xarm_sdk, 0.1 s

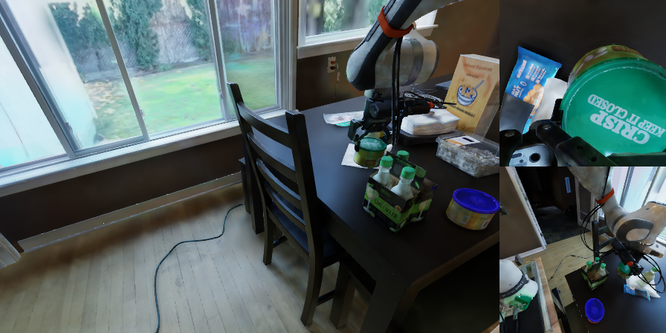R 554 -216 96, 0 0 -100, 40 92 0, 82. Camera 105 394 494, 77 -33 -54, -44 -89 -8
arm.set_servo_cartesian([554.3, -215.5, 95.9, -179.9, 0.3, 156.4])
arm.set_gripper_position(788)

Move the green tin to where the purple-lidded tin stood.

arm.set_servo_cartesian([602.4, -199.5, 86.8, -179.8, -0.2, 159.0])
arm.set_gripper_position(675)
